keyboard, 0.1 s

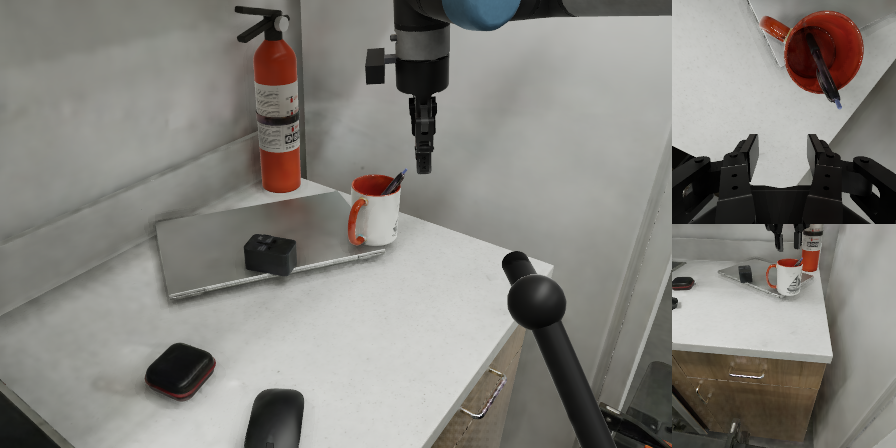R 133 357 799, 9 100 1, 8 -1 100, 40. Camera 549, 0 51 86, 100 0 0

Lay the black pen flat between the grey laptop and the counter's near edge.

> a1 f1 w2 q1 x1
